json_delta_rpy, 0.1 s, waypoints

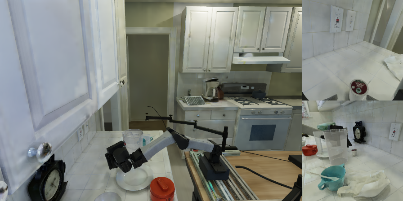R 647 26 278, 57 -82 -11, -80 -58 16, 56. Camera 464 861 871, -6 -96 -26, -100 6 0

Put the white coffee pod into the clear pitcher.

{"arm": {"position": {"x": -3.3, "y": -5.0, "z": -5.3}, "rotation": {"roll": 0.5, "pitch": -2.7, "yaw": -2.6}}}
